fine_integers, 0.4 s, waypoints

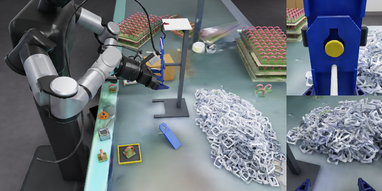R 493 -146 307, 84 25 -49, 29 -96 1, 55. L 487 26 239, 100 3 -9, 3 -100 0, 44. Camera 384 -1032 962, 1 78 -63, 100 -2 -1
49274,-14616,30725,-25617,-3921,-15049,5460,48730,2648,23910,-23008,-290,-21120,4380

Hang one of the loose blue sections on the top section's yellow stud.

49255,-14589,30704,-25607,-3910,-15050,5438,48317,2622,23091,-23668,98,-20592,3042
